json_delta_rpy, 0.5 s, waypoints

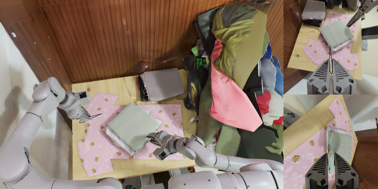R 375 37 73, 50 43 -75, 58 48 66, 27. L 484 337 200, 5 -28 -96, -99 -15 0, 10. Camera -90 151 1303, 52 -8 -85, -16 -99 -1

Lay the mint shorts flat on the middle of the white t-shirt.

{"right": {"position": {"x": -18.8, "y": -22.6, "z": 32.9}, "rotation": {"roll": 0.1, "pitch": -0.3, "yaw": -0.6}, "grip": 0.28}, "left": {"position": {"x": -3.1, "y": -65.5, "z": -19.9}, "rotation": {"roll": 2.1, "pitch": 0.5, "yaw": 0.0}, "grip": 0.04}}
